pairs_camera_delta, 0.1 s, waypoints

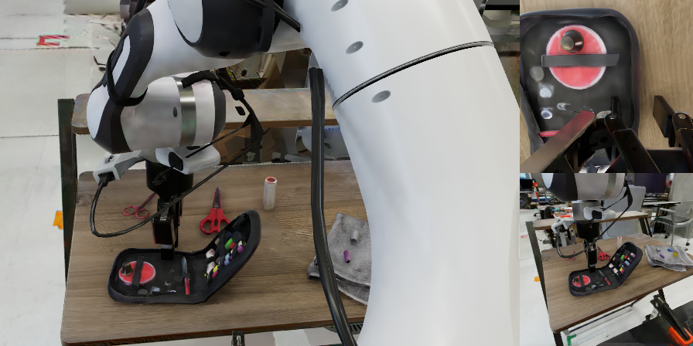R -150 123 1063, -6 91 41, 3 -41 91, 37. Camera 704, 5 -84 -54

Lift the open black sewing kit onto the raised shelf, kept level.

position x=+0 y=+0 z=+1 rotation rx=+0.0 ry=-0.7 rz=-0.3
